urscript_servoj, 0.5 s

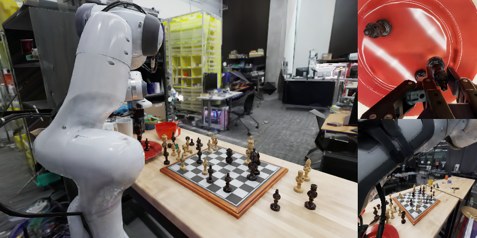R joints 23 22 30 -112 -16 131 97, 387 476 73, 1 0 -100, 58 82 0, 21. Camera -100 -405 431, 64 73 -26, 75 -66 -3
servoj([0.4073, 0.3768, 0.5156, -1.9567, -0.2816, 2.2845, 1.6945])
rq_move(192)

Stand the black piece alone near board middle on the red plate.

servoj([0.4319, 0.4336, 0.4838, -1.9682, -0.3105, 2.3642, 1.7070])
rq_move(255)
